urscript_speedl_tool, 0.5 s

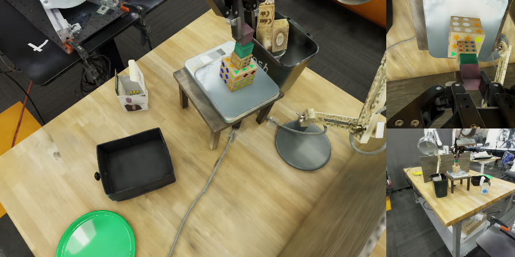R 91 309 362, 22 89 -39, 86 1 52, 25. Camera 618, 0 89 45, 100 0 0

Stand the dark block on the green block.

speedl(in_tool([0.000, -0.001, 0.001, 0.00, 0.00, 0.00]), a=5)
rq_move(254)
